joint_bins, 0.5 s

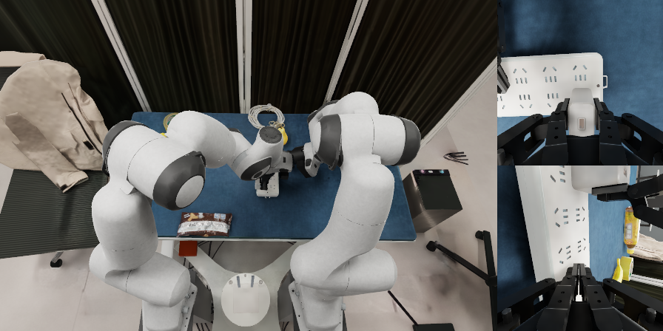R joints -4 28 -1 -132 80 120 69, 485 -126 46, 11 84 -53, 7 52 85, 1. L joints -22 16 -19 -137 14 152 -2, 378 -83 68, 2 1 -100, -100 9 -2, 27. Camera -152 -9 1118, 50 -1 -87, -2 -100 1

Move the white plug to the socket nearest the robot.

132 113 127 120 122 132 138 0 128 114 125 126 124 117 128 165
